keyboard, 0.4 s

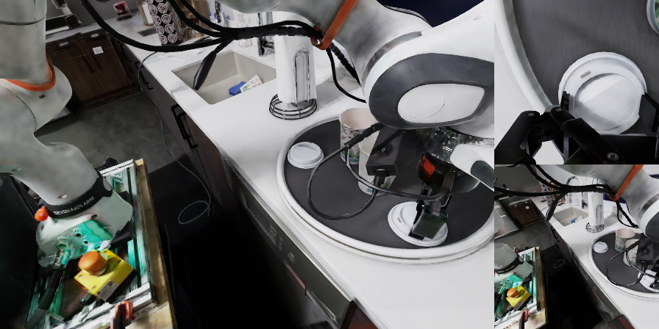R 252 412 255, 0 100 0, 56 0 83, 71. Camera 447, -10 67 74, 99 15 0

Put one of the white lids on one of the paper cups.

> a1 r4 x40
